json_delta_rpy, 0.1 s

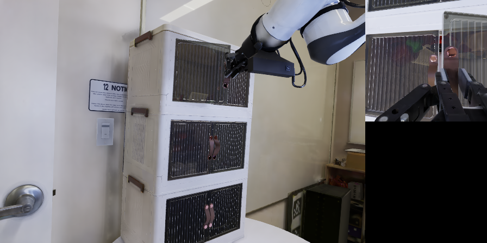R 680 15 681, 88 -24 -41, 26 97 -1, 21. Camera 153 569 540, 82 -57 -3, -57 -82 5

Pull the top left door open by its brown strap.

{"arm": {"position": {"x": -4.9, "y": 4.7, "z": -0.1}, "grip": 0.00}}
